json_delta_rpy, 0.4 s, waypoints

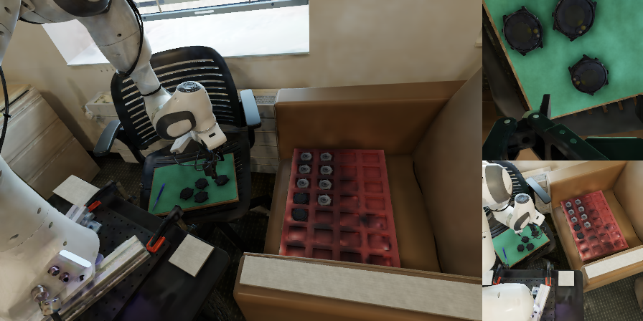R 488 4 -182, -2 0 -100, 94 33 -2, 85. Camera 21 -546 545, 52 48 -71, 52 -83 -19

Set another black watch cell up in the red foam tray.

{"arm": {"position": {"x": 1.1, "y": 6.1, "z": -4.0}, "rotation": {"roll": -0.1, "pitch": -0.9, "yaw": -0.6}, "grip": 0.98}}
